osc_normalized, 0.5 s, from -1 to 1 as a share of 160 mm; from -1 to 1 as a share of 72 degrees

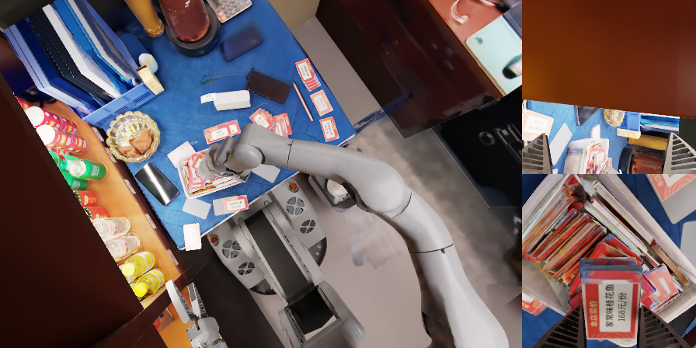R 640 23 109, 28 29 -91, -50 86 13, 55. L 357 262 220, 92 0 -39, 39 2 92, 119. Camera 432 -63 1080, 8 -6 -100, -56 -83 0

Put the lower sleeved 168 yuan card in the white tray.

[0.000, -0.002, 0.002, -0.004, -0.005, 0.000, -0.16, 0.000, 0.000, 0.000, 0.000, 0.000, 0.000, -0.98]
